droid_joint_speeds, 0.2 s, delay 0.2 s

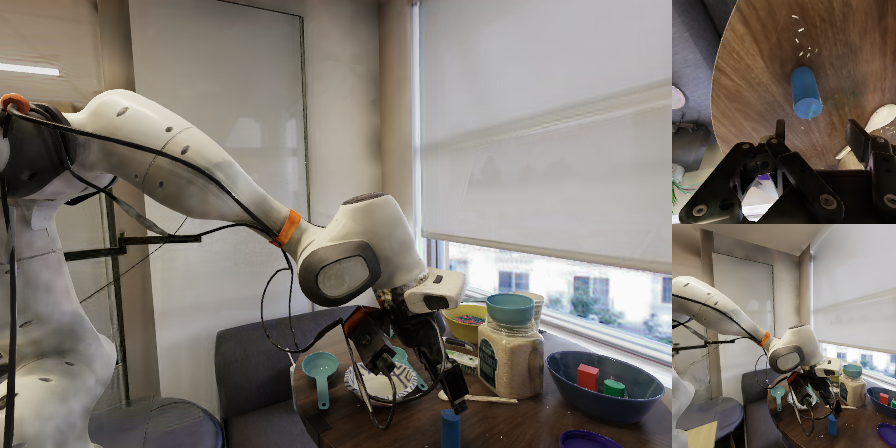R joints -9 -9 -11 -136 0 151 -2, 545 -188 92, 39 -9 -91, 27 96 2, 59. Camera 172 -563 407, 43 90 -8, 90 -43 -2

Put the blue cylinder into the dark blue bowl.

[0.00, 0.01, 0.00, -0.06, -0.02, 0.08, 0.03, 0.34]
